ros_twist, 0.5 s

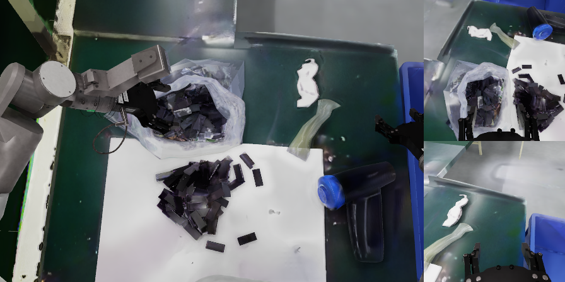R 466 -341 107, 78 21 -59, 25 -97 -2, 70. L 430 134 206, 18 -65 -74, -96 -27 0, 70. Camera 104 36 1051, 30 1 -96, 4 -100 0

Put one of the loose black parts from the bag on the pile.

right_twist: {linear: {x: 0.000, y: 0.000, z: 0.000}, angular: {x: 0.00, y: 0.00, z: 0.00}}
right_gripper: {position: 0.070}
left_twist: {linear: {x: -0.006, y: 0.026, z: -0.057}, angular: {x: 0.39, y: 0.08, z: -0.15}}
left_gripper: {position: 0.070}
